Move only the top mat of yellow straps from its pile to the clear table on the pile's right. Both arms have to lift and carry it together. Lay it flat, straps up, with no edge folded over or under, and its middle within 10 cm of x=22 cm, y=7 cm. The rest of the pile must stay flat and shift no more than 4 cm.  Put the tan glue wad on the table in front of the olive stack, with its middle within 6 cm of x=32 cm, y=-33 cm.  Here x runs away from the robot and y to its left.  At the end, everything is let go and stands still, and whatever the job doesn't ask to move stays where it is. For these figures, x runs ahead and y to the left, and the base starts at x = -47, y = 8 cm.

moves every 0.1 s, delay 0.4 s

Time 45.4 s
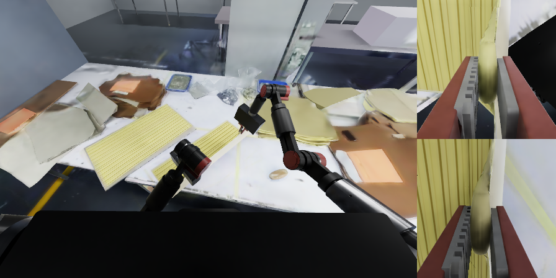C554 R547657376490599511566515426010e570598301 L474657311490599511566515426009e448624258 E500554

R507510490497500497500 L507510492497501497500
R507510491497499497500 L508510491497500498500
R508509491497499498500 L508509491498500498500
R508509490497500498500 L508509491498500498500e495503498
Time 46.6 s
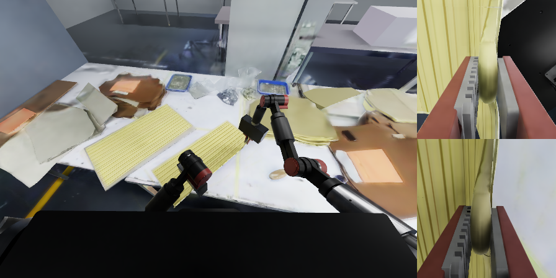C554 R557668365499600500566500425010e572604298 L483668301500600501566501425009e445627252 E500554

R506512492 L506512492498500498500e493504499
R506511492498500498500 L506512493
R506511492 L507511493498500499500
R506511492498500498500 L506511493
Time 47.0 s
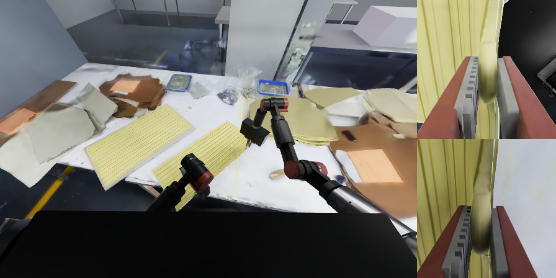C554 R560672362502600497566497425010e573606296 L486672298503600498566497425009e445627250 E500554

R506511492 L506511493499500498500
R505510493 L506510494
R504511495499500499500 L504511495499500499500
R503513497e498500499 L503513496
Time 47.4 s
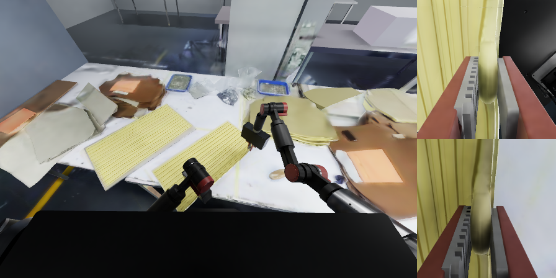C554 R562677359504600494566493425010e573608295 L489677295504600496566494425009e443628249 E500554

R502513497 L503513497
R501512496 L502512498499500499500
R501511497499500499500 L502511498
R502509497 L502509498
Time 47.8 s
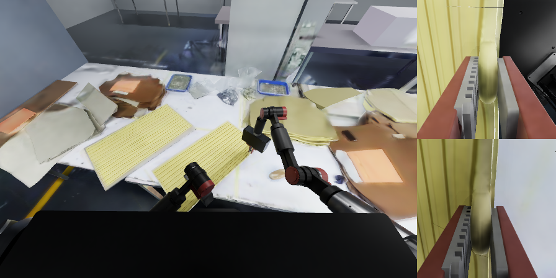C554 R564681357505600493566491425010e574610293 L491681293506600495566492425009e442629247 E500554

R501507499 L501508498
R500508499 L501508499
R500508499 L501508499
R500507499 L501507500
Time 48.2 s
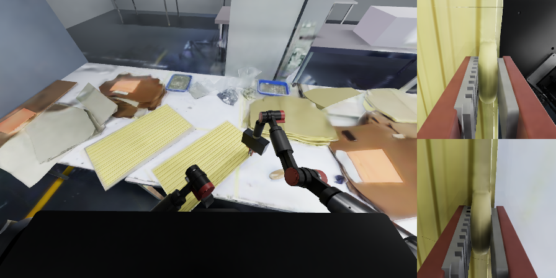C554 R565686356506600493566490425010e574611292 L491686292507600494566491425009e441630246 E500554

R500506499 L500506500
R500505499 L500506500
R500504499 L501504499
R500503499 L501504499
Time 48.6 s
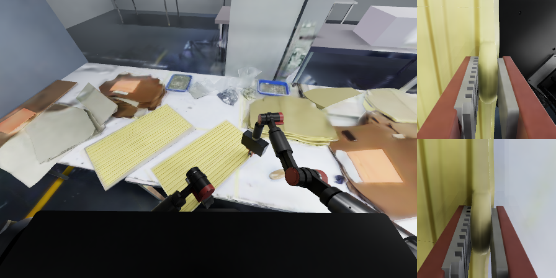C554 R565689356506600492566490425010e574611292 L492689291507600494566491425009e440630246 E500554

R500504499 L500504500
R500504499 L500504500
R500503499500500501500 L501504500
R500503499 L501504500500500501500
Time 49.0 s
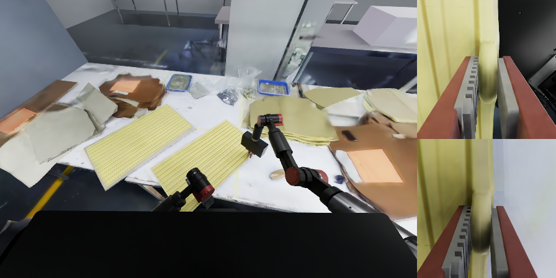C554 R565691355506600492566490425010e575611292 L491691292507600494566491425009e440630245 E500554

R500504499 L500503499
R500504499 L500503499
R500503499 L501503500
R500503499 L501504500
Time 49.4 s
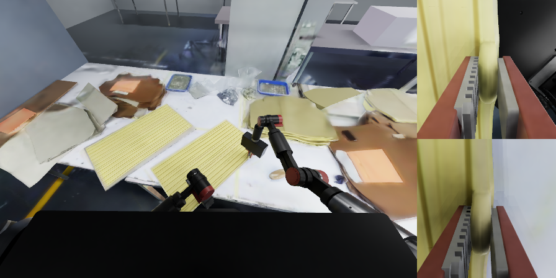C554 R565693356506600493566491425010e575611292 L491693292507600494566491425009e439630245 E500554

R500503499 L500504500
R500503499 L500503499
R499503499 L501503499
R500503499 L501503500
